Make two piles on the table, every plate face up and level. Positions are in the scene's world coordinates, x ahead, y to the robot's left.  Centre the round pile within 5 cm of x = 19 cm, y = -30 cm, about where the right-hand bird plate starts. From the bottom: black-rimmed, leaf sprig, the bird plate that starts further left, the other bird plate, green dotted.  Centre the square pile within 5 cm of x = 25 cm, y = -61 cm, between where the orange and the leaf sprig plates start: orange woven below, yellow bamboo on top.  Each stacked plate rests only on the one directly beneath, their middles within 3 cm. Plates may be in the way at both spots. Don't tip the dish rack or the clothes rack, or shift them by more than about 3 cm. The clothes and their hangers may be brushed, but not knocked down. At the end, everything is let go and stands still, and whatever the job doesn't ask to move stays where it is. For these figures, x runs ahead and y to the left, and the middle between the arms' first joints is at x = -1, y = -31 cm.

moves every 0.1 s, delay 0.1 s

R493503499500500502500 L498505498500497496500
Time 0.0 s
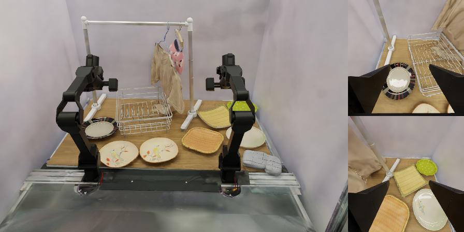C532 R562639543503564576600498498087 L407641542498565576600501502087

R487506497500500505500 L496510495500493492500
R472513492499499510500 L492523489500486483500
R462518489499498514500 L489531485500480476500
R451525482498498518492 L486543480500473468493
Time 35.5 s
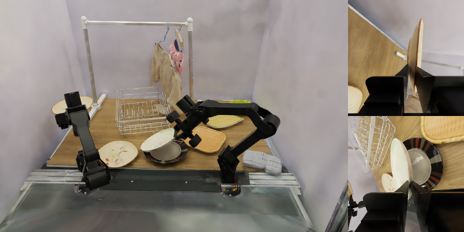C532 R500677488448580531567560457003 L383652503460541582482409537006

R514530491503500505498
R511528493503500504498
R510529494502500503498
R507526495502500502498
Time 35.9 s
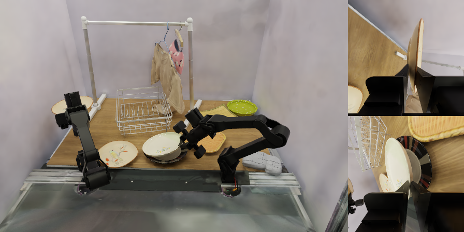C532 R506689485442573535562568461002 L383652503460541582482409537006

R506524495501500502498
R504518497
R504515498
R503509499
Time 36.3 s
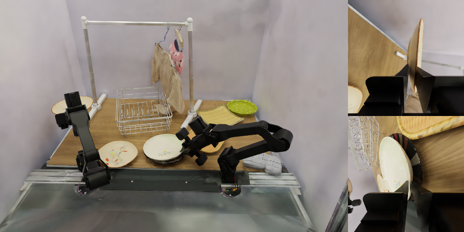C532 R507696484439571537559571462003 L383652503460541582482409537006

R502505499
R501503499
R502504499
R502503499
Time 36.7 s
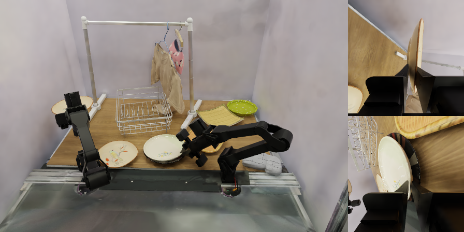C532 R508697484439570537559571462004 L383652503460541582482409537006

R502503499
R501502500
R501502500
hold
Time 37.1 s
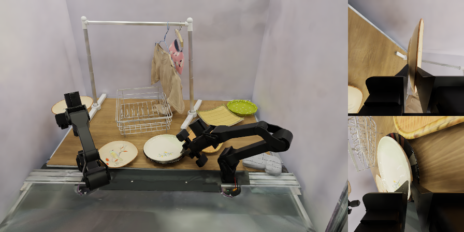C532 R508698483440571537560570461004 L383652503460541582482409537006

hold
hold
R499500500497500495514
R499500500494500490508
R498499501487500480506
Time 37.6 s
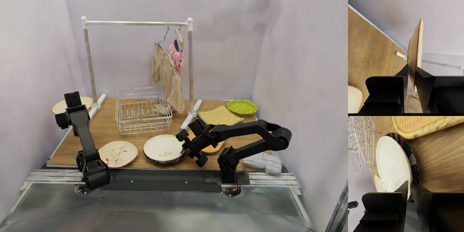C532 R508698483441573536561569461005 L383652503460541582482409537006

R498499501482500472494
R498495501484500475507
R500497501487500479500
R503488499493500489505
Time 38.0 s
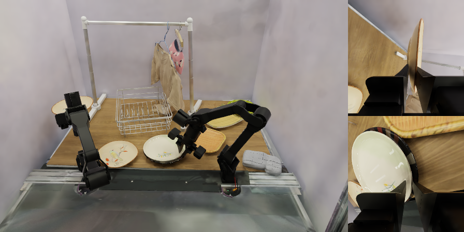C532 R508698483469593518579536450013 L383652503460541582482409537006

R506479497499500498505
R502472496504500506500
R496468497505499509500
R475472497507498511500
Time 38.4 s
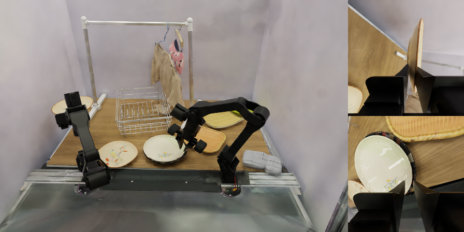C532 R509689482474595515581530450017 L383652503460541582482409537006

R458479496507497513500
R442484491508496515527
R434484489509496516527
R429490487509498515521
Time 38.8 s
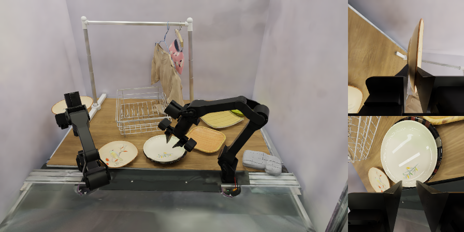C532 R491682479456587522576549458039 L383652503460541582482409537006

R429495489508502515500
R431503491507505513500
R432507495506507511500
R447514497505506508500
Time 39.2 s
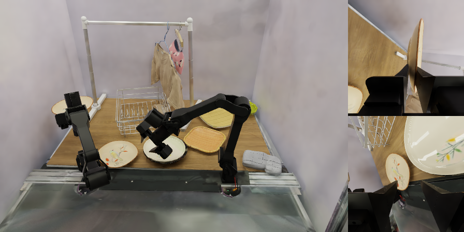C532 R463682475442575533565567463050 L383652503460541582482409537006

R460518497504505506500
R480520499502503503500
R492519500
R499511500
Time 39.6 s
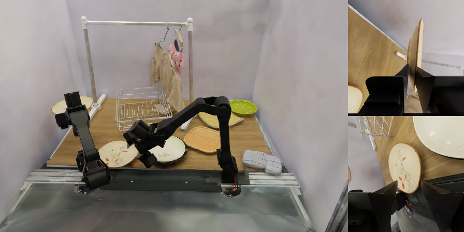C532 R450689473439569540558572462050 L383652503460541582482409537006

R499504500
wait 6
R500501500
R500504500
R500505501
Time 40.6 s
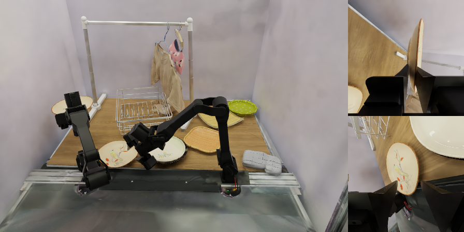C532 R449691474439569540558573462050 L383652503460541582482409537006

R501505501
R501504501
R500504500
R500505500
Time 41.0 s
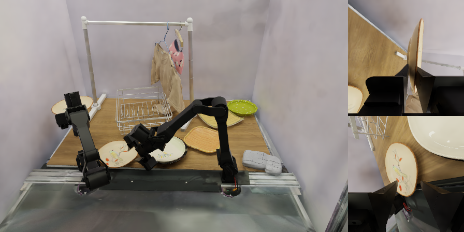C532 R450693474439569540557573462050 L383652503460541582482409537006

R500505500
R501506500
R500505500
R500505500
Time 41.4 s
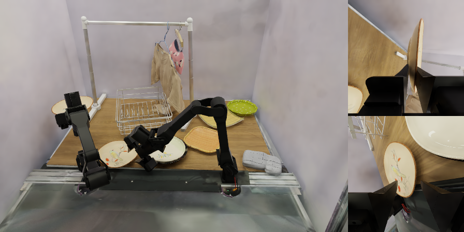C532 R450694474439569540557573462050 L383652503460541582482409537006

R500505500
R501506500
R500505500
R500505500
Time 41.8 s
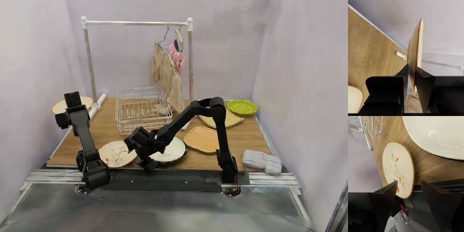C532 R450696474439569540557573462050 L383652503460541582482409537006

R500505500
R501506500
R501505500
R500505500
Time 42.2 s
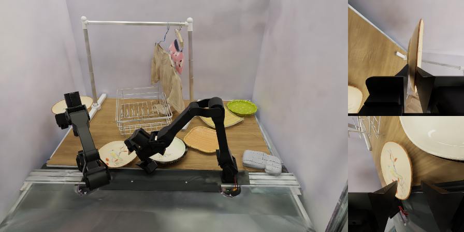C532 R450698474439569540557573462050 L383652503460541582482409537006

R500505500
R500505500
R500505500
R500505500
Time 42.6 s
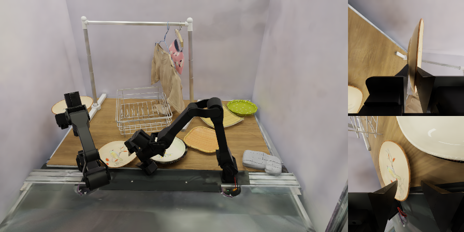C532 R450700474439569540557573462050 L383652503460541582482409537006

R501505500
R501505500
R500504501
R500505501
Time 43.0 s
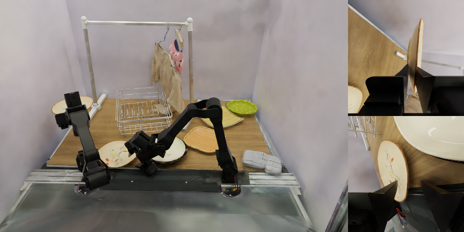C532 R450701474439569540557573462050 L383652503460541582482409537006

R500500500
R500500500
hold
hold
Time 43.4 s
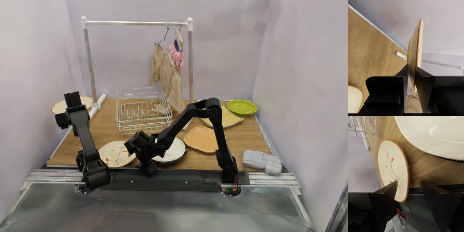C532 R449701474439568540557573462050 L383652503460541582482409537006

R499499501
R498496501
R494498504
R490499506
